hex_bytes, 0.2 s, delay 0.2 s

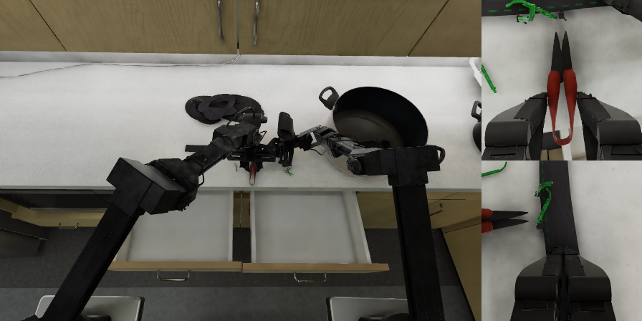R 93 749 430, -74 66 12, 16 0 99, 0. L 49 737 355, 13 99 -2, 99 -13 -9, 24. Camera 766, 1 89 46, 100 -1 0

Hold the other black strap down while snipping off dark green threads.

8037FF803800800800FFF800800800800800800ADA
